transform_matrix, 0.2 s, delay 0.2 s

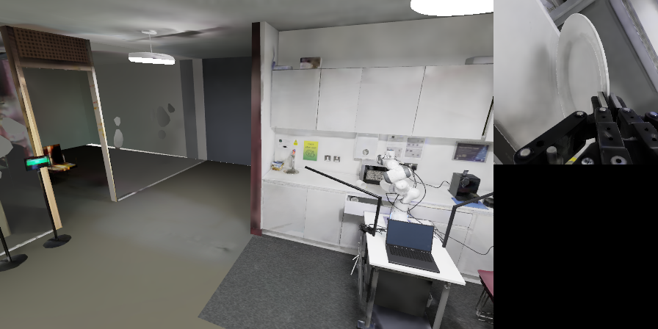R 294 101 193, 7 -8 -99, -83 54 -10, 6. Camera -2589 581 1160, 88 36 -30, 37 -93 0
matrix: -0.549 -0.833 0.073 0.294 -0.835 0.544 -0.080 0.101 0.027 -0.105 -0.994 0.193; gripper: 0.006

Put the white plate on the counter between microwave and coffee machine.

matrix: -0.628 -0.761 0.166 0.316 -0.777 0.599 -0.194 0.033 0.048 -0.251 -0.967 0.193; gripper: 0.000
